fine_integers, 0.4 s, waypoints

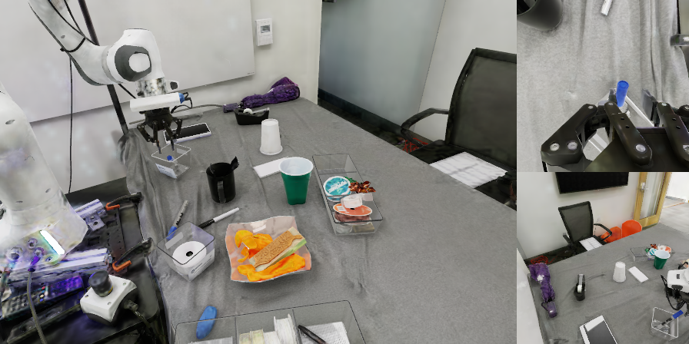R 329 178 135, -3 -17 -99, -98 20 -1, 34. Camera 242 -737 606, 33 76 -56, 90 -44 -6
32941,17849,13501,18993,-23309,1699,3414

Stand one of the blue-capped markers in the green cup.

33155,17774,10039,18680,-23448,1644,3422
